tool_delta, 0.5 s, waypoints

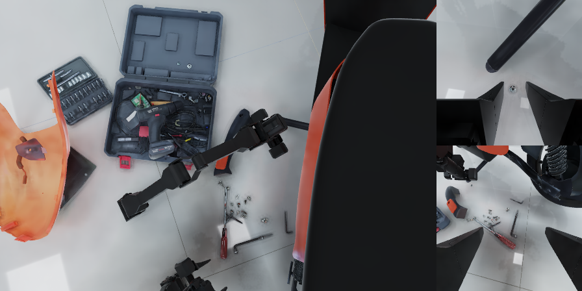R -8 944 -220, 64 65 41, 53 1 -85, 86. L 224 1162 261, 52 81 27, 47 0 -88, 31. Camera 1217, 0 98 18, 100 0 0

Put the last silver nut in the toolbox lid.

R500500500 L478501538500497500501
